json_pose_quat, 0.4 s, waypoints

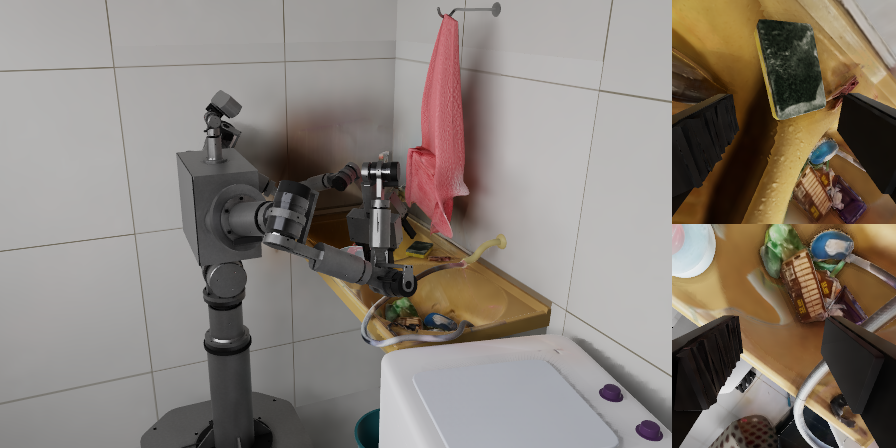R 349 -213 114, 22 14 -97, 64 -77 3, 57. L 569 62 66, 57 -18 -81, 41 -79 46, 72. Camera -333 -1597 795, 35 87 -34, 93 -37 0
{"right": {"position": [0.349, -0.213, 0.114], "rotation": [0.029, -0.932, -0.339, -0.128], "gripper": 0.057}, "left": {"position": [0.569, 0.062, 0.066], "rotation": [0.176, 0.910, 0.273, 0.258], "gripper": 0.072}}

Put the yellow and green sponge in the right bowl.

{"right": {"gripper": 0.056}, "left": {"position": [0.598, 0.068, 0.039], "rotation": [0.150, 0.882, 0.381, 0.232]}}
